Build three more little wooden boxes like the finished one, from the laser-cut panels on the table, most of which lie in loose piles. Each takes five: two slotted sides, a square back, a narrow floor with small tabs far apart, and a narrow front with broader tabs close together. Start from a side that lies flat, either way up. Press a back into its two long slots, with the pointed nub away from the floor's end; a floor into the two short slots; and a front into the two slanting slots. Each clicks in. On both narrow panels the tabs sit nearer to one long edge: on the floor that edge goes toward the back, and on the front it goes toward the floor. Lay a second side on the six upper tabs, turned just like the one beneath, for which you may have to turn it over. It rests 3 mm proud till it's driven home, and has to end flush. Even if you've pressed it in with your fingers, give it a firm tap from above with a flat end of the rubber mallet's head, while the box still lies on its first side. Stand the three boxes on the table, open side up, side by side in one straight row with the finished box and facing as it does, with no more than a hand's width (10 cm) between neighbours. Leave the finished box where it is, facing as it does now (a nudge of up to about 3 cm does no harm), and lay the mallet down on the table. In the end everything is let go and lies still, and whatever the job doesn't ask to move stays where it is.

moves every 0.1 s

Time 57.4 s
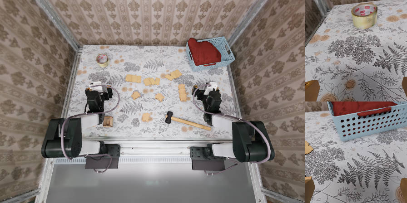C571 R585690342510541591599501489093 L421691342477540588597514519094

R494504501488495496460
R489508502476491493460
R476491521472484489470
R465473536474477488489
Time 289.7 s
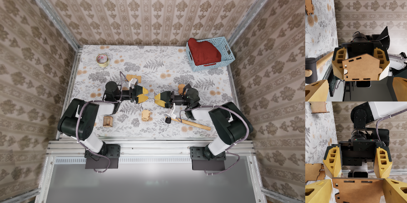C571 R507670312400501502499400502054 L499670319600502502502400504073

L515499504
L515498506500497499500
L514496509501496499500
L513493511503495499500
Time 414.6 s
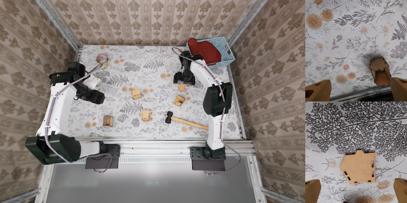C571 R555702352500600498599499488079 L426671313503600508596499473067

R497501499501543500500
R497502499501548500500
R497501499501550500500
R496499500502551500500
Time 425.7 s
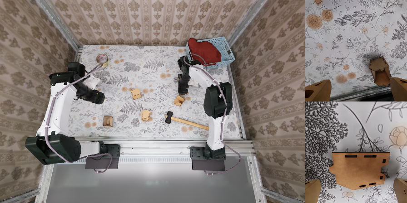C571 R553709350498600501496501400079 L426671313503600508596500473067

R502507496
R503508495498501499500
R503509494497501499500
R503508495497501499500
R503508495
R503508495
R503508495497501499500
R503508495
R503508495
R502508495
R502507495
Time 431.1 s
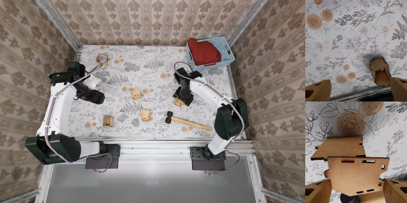C571 R549696318502600492579493440054 L426671313503600508596500473067

R489491512508495504490
R489491512508495504490
R490491511507495503490
R493492508506497502490
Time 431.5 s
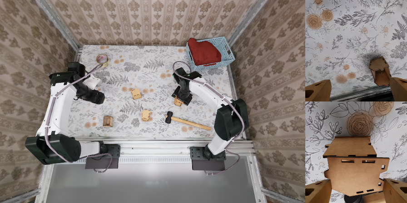C571 R547696320500600496582497443054 L426671313503600508596500473067

R496492506504499502490
R499493504503500501490
R501494501
R501496500
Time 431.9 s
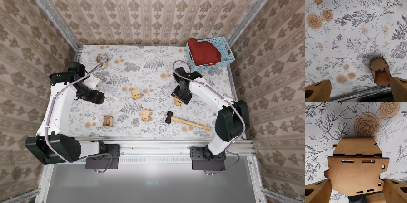C571 R546694321499600499583501444054 L426671313503600508596500473067

R501498500
hold
hold
hold
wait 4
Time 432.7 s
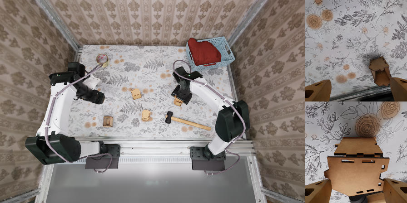C571 R545694321498600500583501444054 L426671313503600508596500473067

hold
R502500499
R502500499
hold
hold
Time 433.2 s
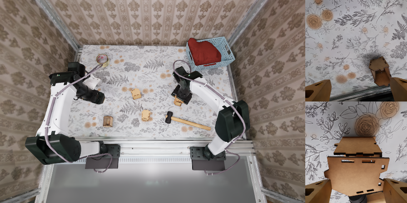C571 R546694321499600499583501444054 L426671313503600508596500473067

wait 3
R501502500
R502503500500498500490
R502504499
R502505499500497500490
R502505499500497500490
R501505499
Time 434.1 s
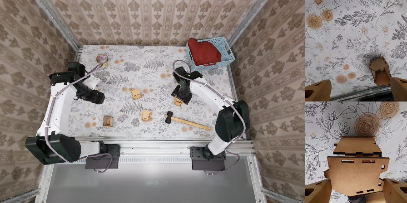C571 R546694321499600499583500445054 L426671313503600508596500473067

R501505499
R501505499
R501505499
R501505499
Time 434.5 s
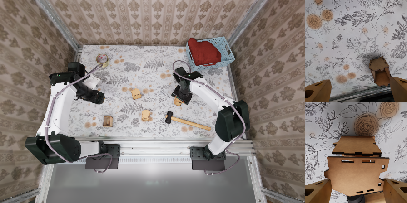C571 R546694321499600499584500445054 L426671313503600508596500473067

R501504500
hold
hold
hold
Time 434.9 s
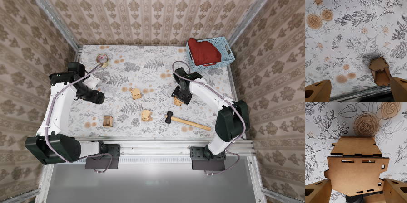C571 R546695321499600499584500446054 L426671313503600508596500473067

hold
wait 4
R500501499
R500502499
R500502500
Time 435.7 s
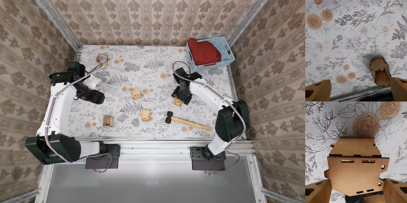C571 R546695320499600499584500446054 L426671313503600508596500473067

R500502501
R500502501
R500502501
hold
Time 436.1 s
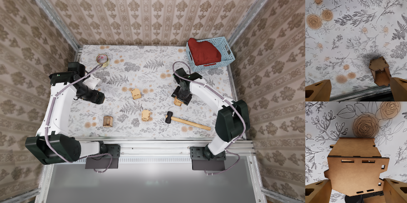C571 R546696321499600499584500446054 L426671313503600508596500473067

hold
R499501501
R499502500
R499502500
R500502500
R500502500
R500503499
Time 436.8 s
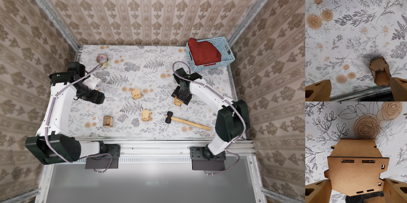C571 R546696321499600499584501446054 L426671313503600508596500473067

R500503499
R500503499
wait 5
R502507496497500499490
R503512492494500498490
R507525483489500495490
R511537474484500493490
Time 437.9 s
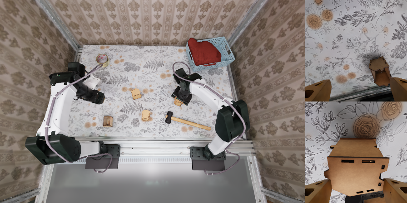C571 R546697321499600499584501446054 L426671313503600508596500473067

R517550462478500490490
R522561451472500488490
R524558450472500490490
R527553449473501492490
R524554457473500491490
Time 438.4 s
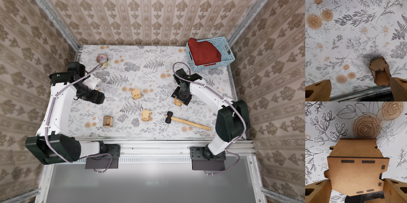C571 R546697320498600500584502446054 L426671313503600508596500473067

R520554464473500491490
R516554466474500488490
R513554467475499487490
R514554463478499486490
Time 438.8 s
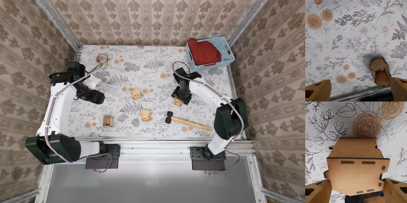C571 R546697321498600495584499446054 L426671313503600508596500473067

R515554458480499485490
R520553452480500485490
R524553445480500486490
R527553443478500488490
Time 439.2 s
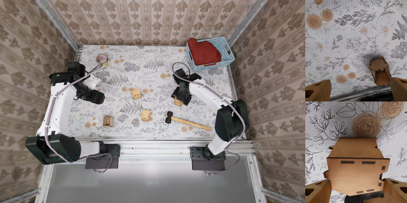C571 R546697320498600500584501446054 L426671313503600508596500473067

R531553443475501489490
R527554451473501488490
R521554457472500488490
R521554457471500487490
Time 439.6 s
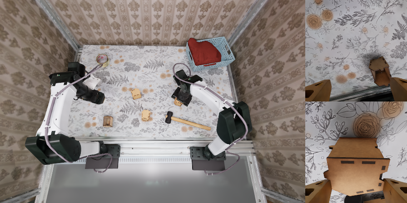C571 R546697320498600501584502446054 L426671313503600508596500473067

R521553457472500488490
R514536470480500492490
R507519484489500495490
R503505494495500498490
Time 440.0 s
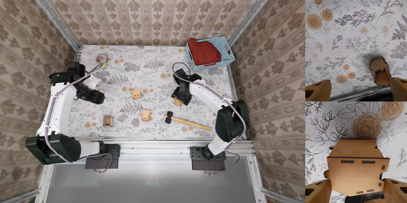C571 R546697320499600500584501446054 L426671313503600508596500473067

R500496501499500500490
R500497501
R500498500
R500498500
R500498500
R500498500
R500498500
R500498500
hold
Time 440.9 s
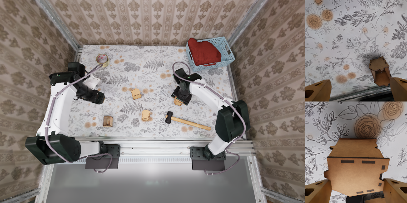C571 R546696321498600500584501446054 L426671313503600508596500473067

hold
R501502498
R500502499
hold
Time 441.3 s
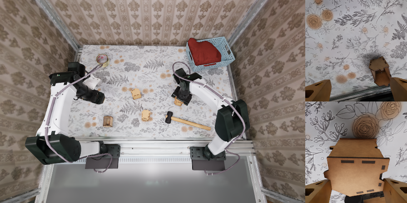C571 R546697320499600499584500446054 L426671313503600508596500473067

hold
hold
hold
R500500500500500500514
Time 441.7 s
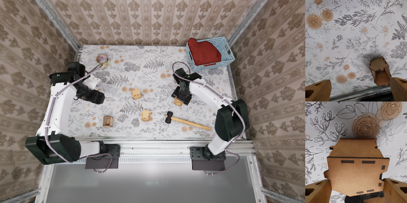C571 R546697321499600499584500446056 L426671313503600508596500473067

R499500500500500500510
R500500500500500500506
hold
hold
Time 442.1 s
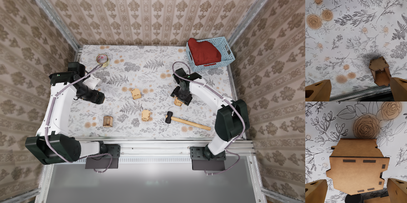C571 R546697321499600499584500446064 L426671313503600508596500473067

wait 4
R500494499
R500487500
R498478495502489499500
R497472490503478497500
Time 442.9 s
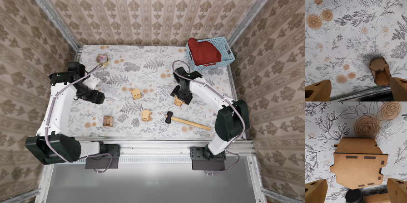C571 R546694321500600498586499449064 L426671313503600508596500473067

R495475482505466496476
R493474478508458495476
R494477476509453494488
R498486474509452492500
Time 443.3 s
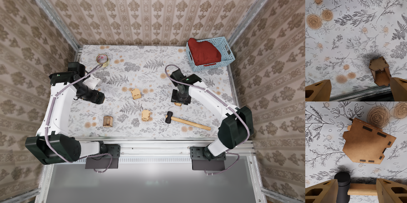C571 R543689314502600503599498487041 L426671313503600508596500473067

R501494475508451491500
R501497477508451491500
R499496482510450492500
R498496485511450492500
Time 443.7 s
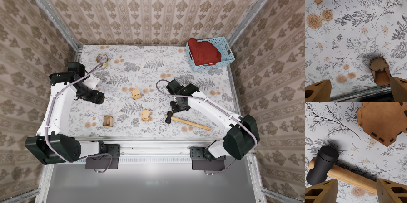C571 R543690304508599506593490535041 L426671313503600508596500473067

R498498486512450492500
R498500488512451492500
R499502489511453493500
R499503491511455493500
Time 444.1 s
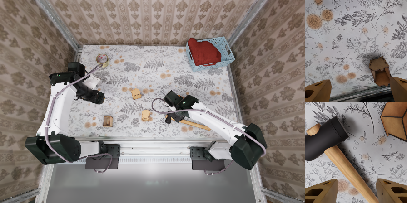C571 R544691297511598513569483570041 L426671313503600508596500473067

R498504494511460494500
R497505496511464495500
R497507499510472497500
R498509500509478498500
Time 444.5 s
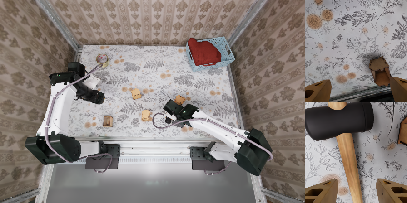C571 R545695292512597520537477590041 L426671313503600508596500473067

R497505504508487500500
R495500506508492502500
R494496508508496503500
R495496506507497503500
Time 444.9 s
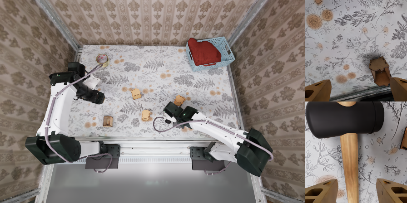C571 R545697292513597522527475593041 L426671313503600508596500473067

R496496505506498503500
R497496504506499503500
R497496504505499503500
R497497503504500502500
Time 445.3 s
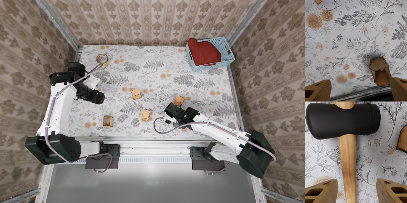C571 R545697292511596526526472593041 L426671313503600508596500473067

R498498502
hold
hold
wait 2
R498509499
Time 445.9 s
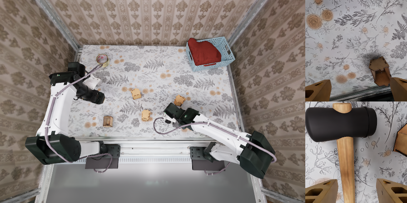C571 R544696293510595528525470592041 L426671313503600508596500473067

R496517498500500501500
R496516498
R496517500
R496517502
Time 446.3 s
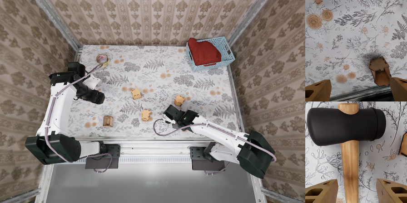C571 R544700292508595529525470592041 L426671313503600508596500473067

R497519501
R498518501
R498516501
R499515501
